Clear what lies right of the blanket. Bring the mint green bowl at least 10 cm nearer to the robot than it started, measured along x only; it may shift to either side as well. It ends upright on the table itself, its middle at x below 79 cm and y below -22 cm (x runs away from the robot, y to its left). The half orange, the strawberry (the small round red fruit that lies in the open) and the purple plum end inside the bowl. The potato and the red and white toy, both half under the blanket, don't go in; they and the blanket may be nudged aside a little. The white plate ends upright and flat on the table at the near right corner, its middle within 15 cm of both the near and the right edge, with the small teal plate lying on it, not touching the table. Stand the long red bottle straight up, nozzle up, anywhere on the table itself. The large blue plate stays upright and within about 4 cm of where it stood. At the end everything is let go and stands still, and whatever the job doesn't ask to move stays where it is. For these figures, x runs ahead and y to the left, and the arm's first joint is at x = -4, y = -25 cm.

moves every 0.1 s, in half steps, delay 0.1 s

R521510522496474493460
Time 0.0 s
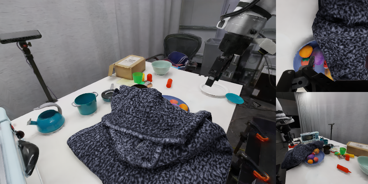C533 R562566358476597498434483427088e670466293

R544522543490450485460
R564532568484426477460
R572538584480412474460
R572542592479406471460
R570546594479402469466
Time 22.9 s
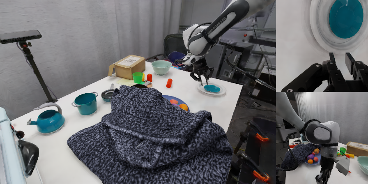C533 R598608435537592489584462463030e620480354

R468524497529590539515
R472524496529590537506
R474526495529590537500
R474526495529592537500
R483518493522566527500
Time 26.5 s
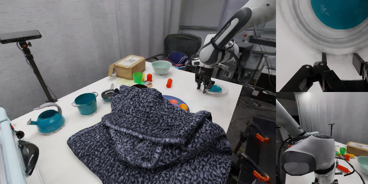C533 R600623439501600500533500406050e625480356

R565508536
R565508536
R563508536
R560508537
R540508530
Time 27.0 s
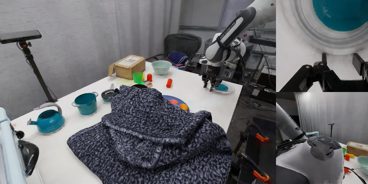C533 R612623443501600500533500406050e628480357

R520510524
R505510518
R496510515
R496512515
R496512515
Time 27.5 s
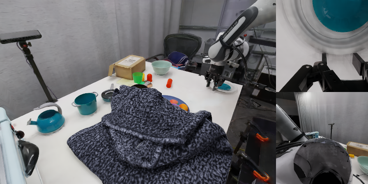C533 R616623444501600501533500406050e630480358

R497512512
R498510508
R499506504
hold
R501496498
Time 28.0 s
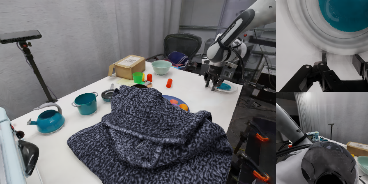C533 R616625447501600500535500406050e630482360

R499494496
R499494496
R500496494
R500496494
R501496496
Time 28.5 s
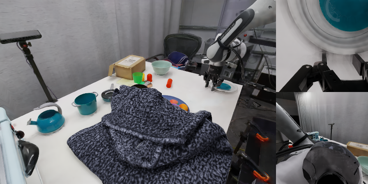C533 R616625447500600500535500406050e630482360

R501496496
R501496496
R474474503503500503492
R449452513505500504492
R423428537511498505494
R411412560515498506500
R404406577517498507500
R404408586517498505500
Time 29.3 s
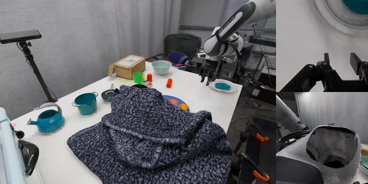C533 R604613454496600507538508408042e629480357

R402420593519500505500
R399432597519500505500
R392450599519498505500
R388466604517498505500
R382486611517498505500
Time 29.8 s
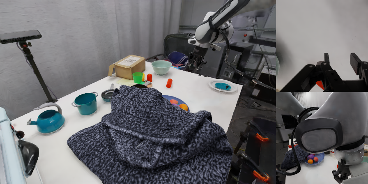C533 R585596469489598519540522411042e626481358

R377498615517498505500
R374508619517500505500
R370512620520500503500
R385516609518500503500
R399518597516500502500
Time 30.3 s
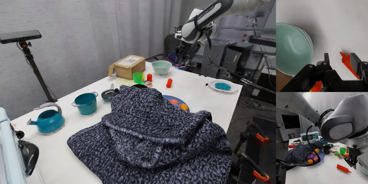C533 R566592485484595528541532415042e620490364

R433520569511500499500
R462520548507502498500
R482520528503502497500
R489518518504504495500
R492516512502504494500
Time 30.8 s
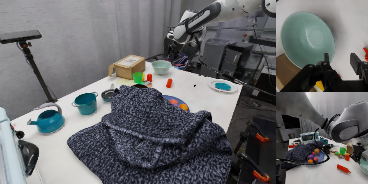C533 R556592494481593532542537417042e615499370

R495516509502504494500
R495516509
R496514505
R499508504
hold
